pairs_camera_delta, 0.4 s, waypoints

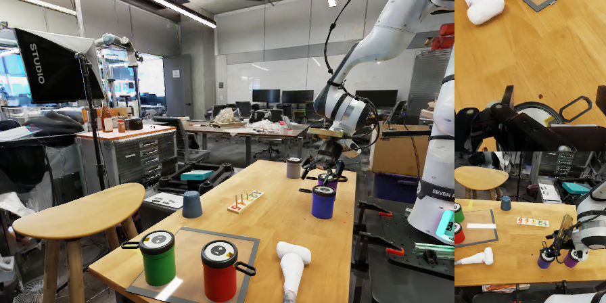R 302 109 821, -56 79 -24, -57 -16 81, 82. Camera 426, -1 -97 -23

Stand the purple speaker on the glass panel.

position x=+130 y=-32 z=+101 rotation rx=+2.0 ry=+24.4 rz=+6.3 grip=+1
